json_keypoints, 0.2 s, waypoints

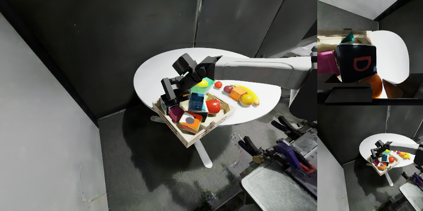R 611 240 70, 57 20 -80, 82 -4 57, 74. Camera 203 514 470, 66 -23 -71, -41 -91 -8
{"arm": {"points": [542.5, 215.9, 165.3, 572.6, 242.1, 42.8, 649.2, 238.1, 96.6]}}

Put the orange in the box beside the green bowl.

{"arm": {"points": [542.4, 216.5, 166.2, 574.0, 244.1, 44.4, 649.9, 239.0, 98.9]}}
